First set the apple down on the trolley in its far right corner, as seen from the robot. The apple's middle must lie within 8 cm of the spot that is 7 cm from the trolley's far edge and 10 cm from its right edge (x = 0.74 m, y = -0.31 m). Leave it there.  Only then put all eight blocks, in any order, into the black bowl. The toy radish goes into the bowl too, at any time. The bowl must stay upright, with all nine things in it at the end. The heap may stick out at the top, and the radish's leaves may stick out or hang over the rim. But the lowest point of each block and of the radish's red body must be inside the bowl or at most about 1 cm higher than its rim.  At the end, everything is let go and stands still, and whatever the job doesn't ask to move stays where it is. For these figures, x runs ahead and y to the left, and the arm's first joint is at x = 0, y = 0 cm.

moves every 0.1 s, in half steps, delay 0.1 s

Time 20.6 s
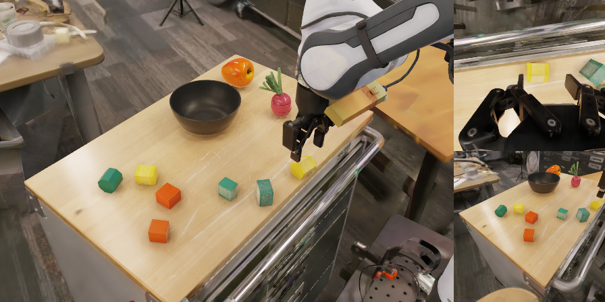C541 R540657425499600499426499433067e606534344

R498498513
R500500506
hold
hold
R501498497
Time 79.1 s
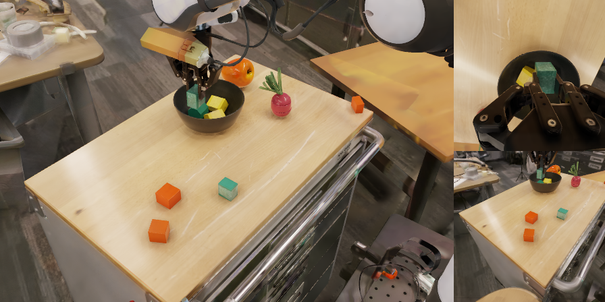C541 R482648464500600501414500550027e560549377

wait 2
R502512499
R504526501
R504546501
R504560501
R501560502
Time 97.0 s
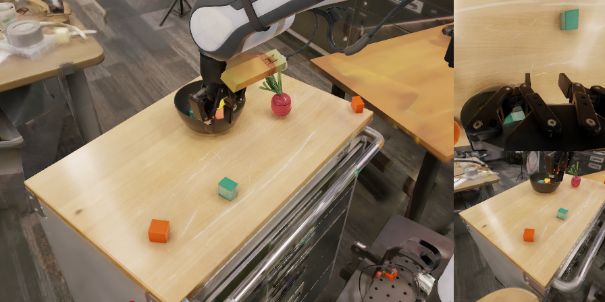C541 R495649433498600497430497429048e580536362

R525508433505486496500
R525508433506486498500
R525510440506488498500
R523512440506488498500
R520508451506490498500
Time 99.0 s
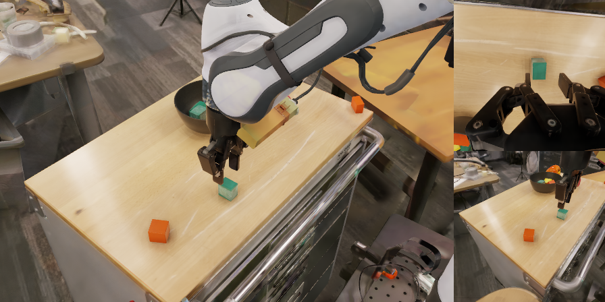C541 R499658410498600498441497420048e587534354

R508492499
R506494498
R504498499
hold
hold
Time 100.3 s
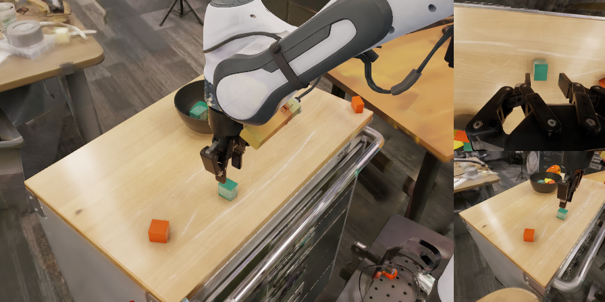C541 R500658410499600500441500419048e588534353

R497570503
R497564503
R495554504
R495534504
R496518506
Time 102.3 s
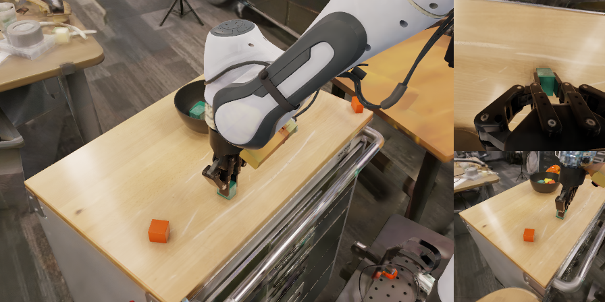C541 R500669411499600500442499418024e581535357

R490418533
R484410554
R484414566
R484424573
R489448550
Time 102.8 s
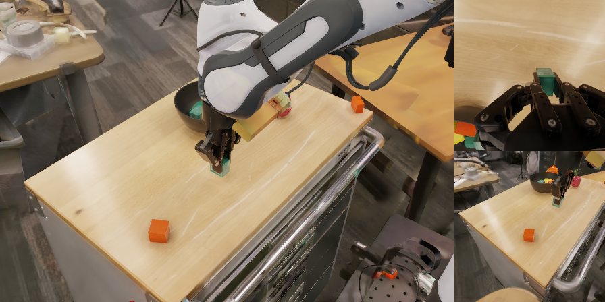C541 R496659420498600501442499418024e581535358

R485460551
R479466557
R475462571
R482468554
R479470559
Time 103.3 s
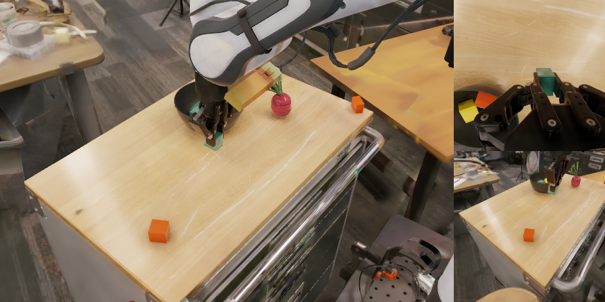C541 R492653432497600501442499418024e578537362

R476470562
R471466574
R478470555
R477472558
R474472563
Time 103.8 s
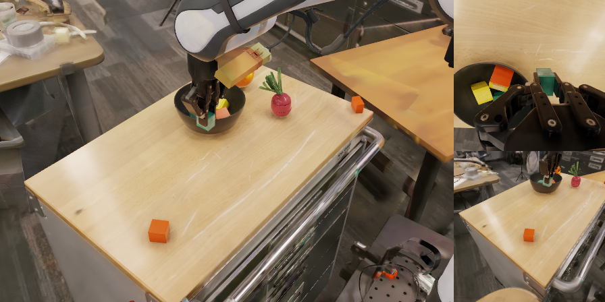C541 R488651445498600501442500418024e571541369

R470468575
R477472558
R476474562
R473474566
R469472573
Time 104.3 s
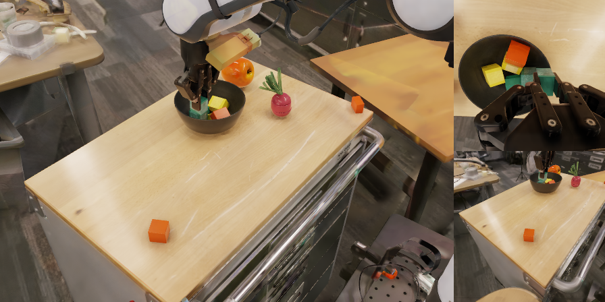C541 R483650459498600501442500418024e564547377

R470474577
R471478572
R474480561
R478478543
R481478533
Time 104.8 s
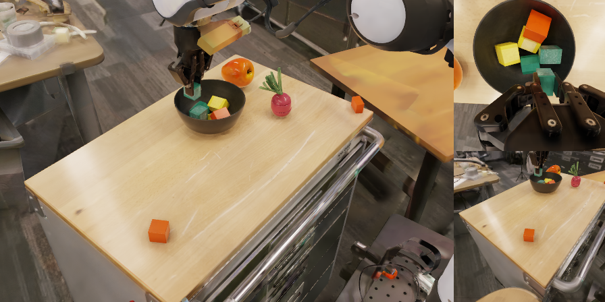C541 R479650471498600501442499418024e559553384

R485476526
R488476523
R492476520
R493476517
R495474510
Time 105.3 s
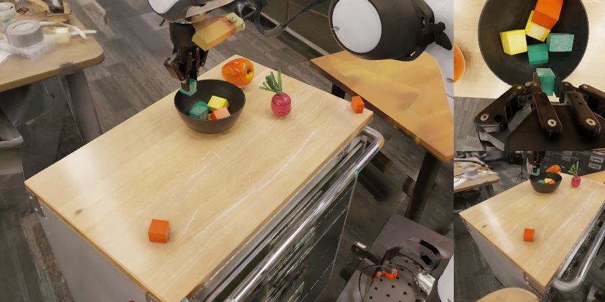C541 R477651477498600501443500418024e555558388

R496476508
R496478508
R497480505
R499478503
R501476497
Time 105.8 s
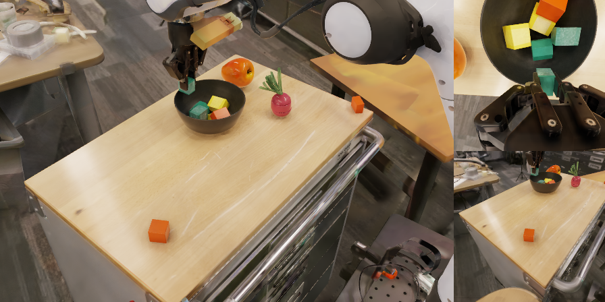C541 R476652480498600501443500418024e554561390

R503472495
R502470493
R502472493
R502472493
R503474495
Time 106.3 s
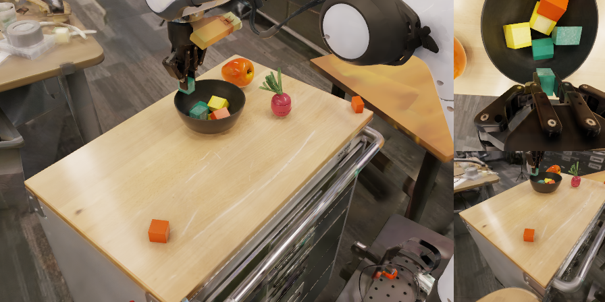C541 R476651480499600500443499418024e554562390

R503480495
R503488495
R505494496
R505498496
R503498497
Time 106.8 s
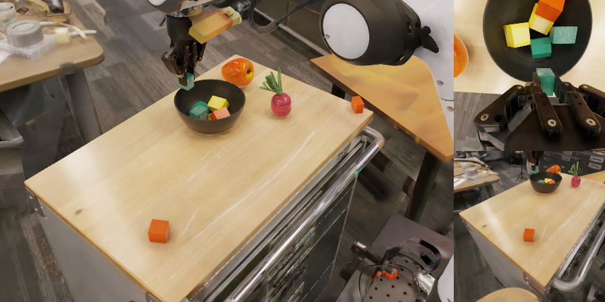C541 R475649480499600500443499418024e554562390

R503498495
R503498495
R503500495
R503502495
R503502495
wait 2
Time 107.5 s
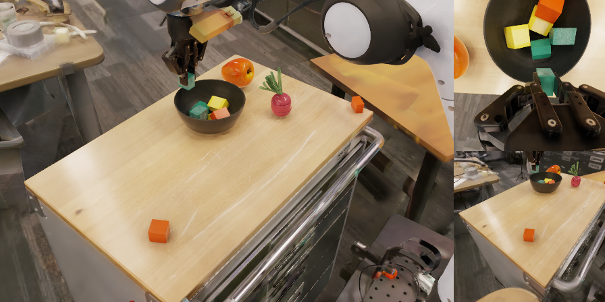C541 R476649479499600499442499418024e554561390

hold
hold
R496500501
R496502501
R509502510502506499490
R522504516502512499490
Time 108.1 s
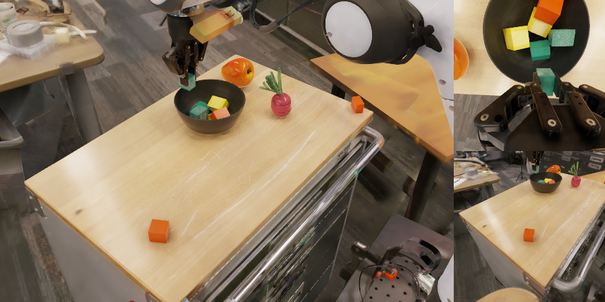C541 R476649479499600499442499419024e554561390

R543512528502520499490
R559522540503528501490
R546538533503526501490
R530550522501520502490
R509550510501512502490
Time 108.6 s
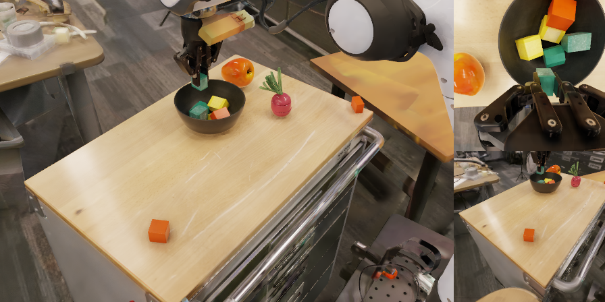C541 R484652483500600499432500427024e556560391

R498544507503506503490
R492538509
R490536509
R490526509
R491520511
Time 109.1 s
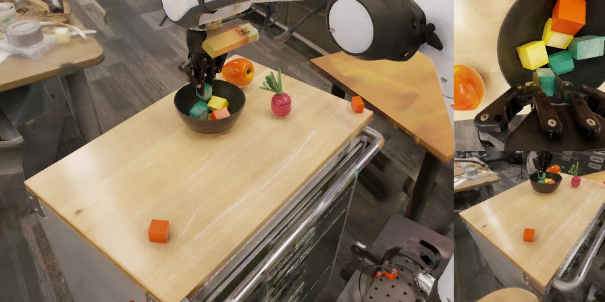C541 R486658483500600499429499430024e556560391

R491516511503500501514
R492516513501500502513
R492516513501500502513
R492514513503500501506
R492512513
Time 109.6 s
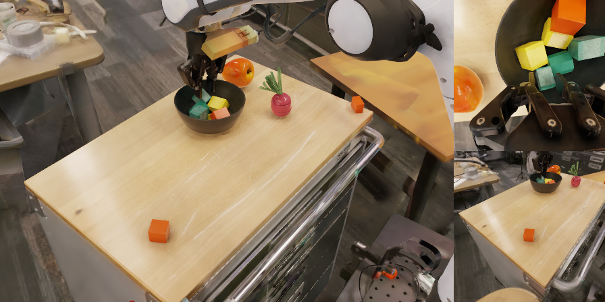C541 R485660483500600499429499430037e556560391

R495506512
R496502508
R496498508
R497496505
R499496504
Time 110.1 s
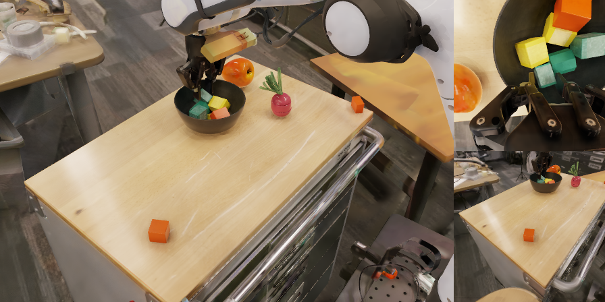C541 R484661484499600500429500430037e555561391

hold
R503484501
R503470501
R500442481497494499500
R501420458497490497500
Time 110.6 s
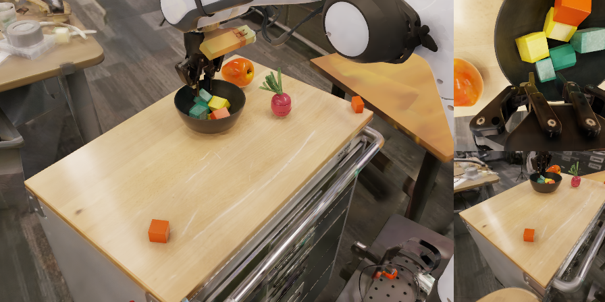C541 R483659485498600502429500430037e555561391

R499424425497484497522
R497436400497480497522
R502454384496478495519
R514474399498482492510
R520486399498480492500
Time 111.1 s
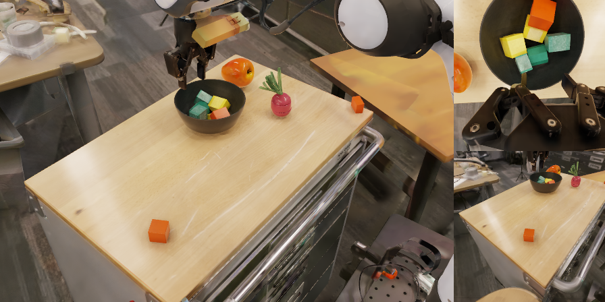C541 R478648475497600501434498425058e557556386

R521490396498480494500
R517492389501478496500
R517492408501480497500
R514492405503480497500
R515496403503478497500
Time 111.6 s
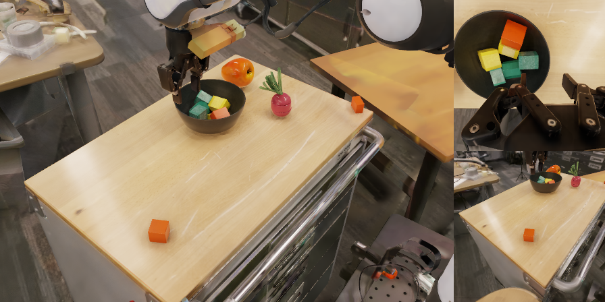C541 R476647460498600498441497420059e560550379

R512498395503478497500
R514498413504480499500
R515498411506480498500
R514500407506480498500
R513502397506478498500
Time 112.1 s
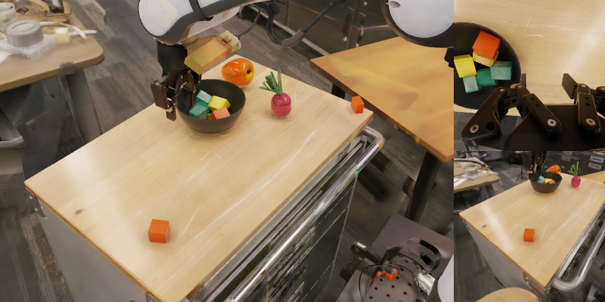C541 R474647445498600498448497414059e563545373

R514500413504480499500
R516502413504480499500
R515504411504480499500
R513506403506478498500
R516504419506480498500
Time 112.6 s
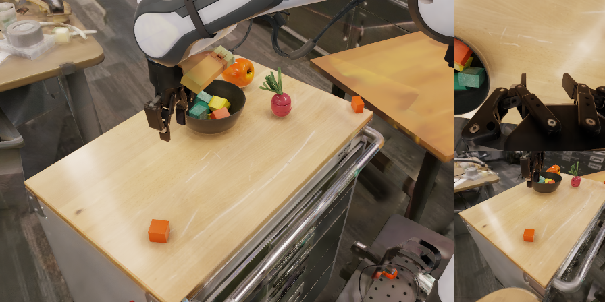C541 R472649430499600497457497410059e566542368

R515504415506480498500
R514506413506480498500
R514508405506478498500
R515506422506482500500
R514508420506482500500
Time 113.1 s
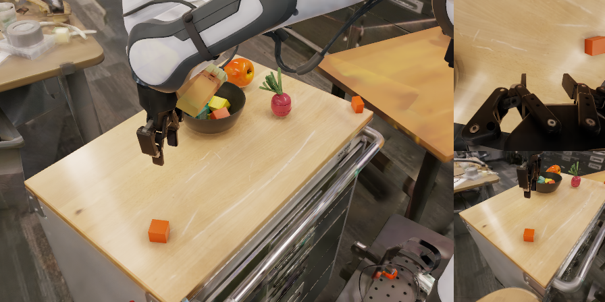C541 R469651414499600497467497406059e568540363

R515510417506480500500
R512512408506480498500
R516510427506482498500
R516510432506484500500
R516510438506486500500
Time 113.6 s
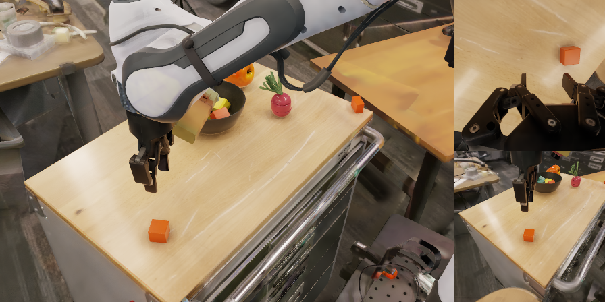C541 R466654399499600497477497403059e568539359

R516510440506486500500
R519508448506488500500
R519508456506488500500
R520508464506490500500
R519506469506492500500
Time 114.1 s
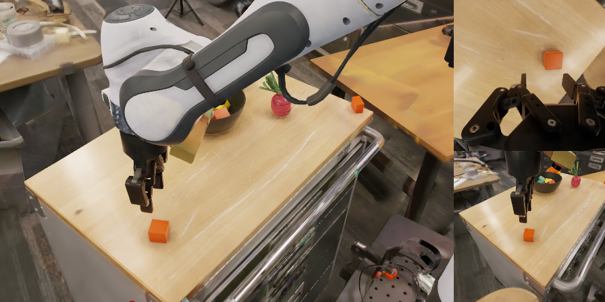C541 R465656390499600497483496402059e568539358

R520506472506492498500
R521504474506492498500
R520502479506494500500
R519506481508494499500
R520508483508494499500
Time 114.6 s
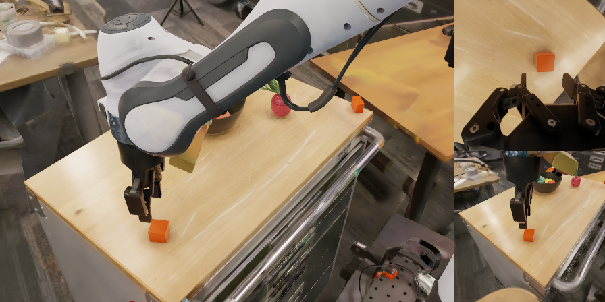C541 R465657387499600496485496401059e568539357

R520510483506496500500
R520506485506498500500
R520504489506498498500
R520502491506498498500
R518500492506498498500
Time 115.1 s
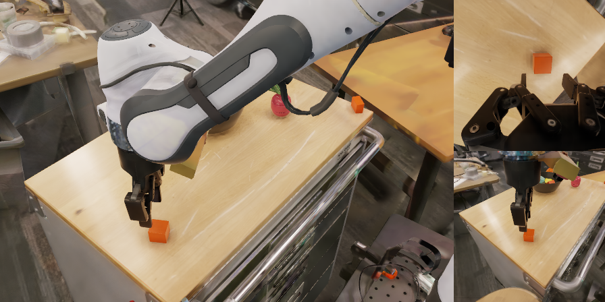C541 R465658385499600497486497401059e568539357

R518500492506498498500
R518500492506498498500
R517500493
R513496496
R510496499
R504496501
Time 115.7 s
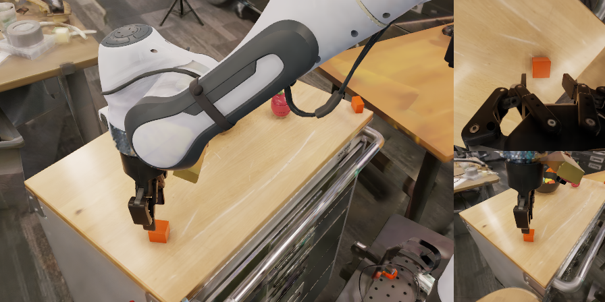C541 R467659384500600499487499401059e569539356

hold
hold
hold
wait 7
R498522501
R498540501
